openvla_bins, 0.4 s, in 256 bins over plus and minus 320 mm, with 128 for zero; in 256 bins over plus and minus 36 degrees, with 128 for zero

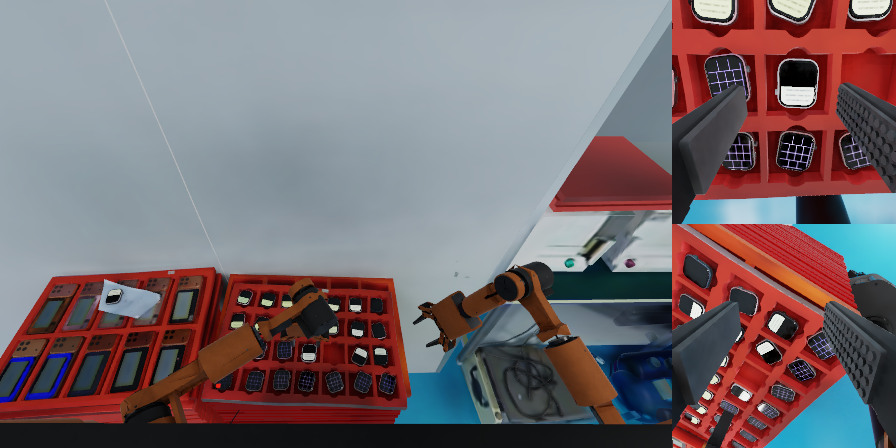R 231 285 840, -25 53 81, 44 81 -39, 54. L -84 326 878, -5 61 79, 100 3 4, 58. Base. Camera 926, 0 -69 -72

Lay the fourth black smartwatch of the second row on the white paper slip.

128 128 128 128 128 128 194 128 129 129 127 127 131 211 128 128 128
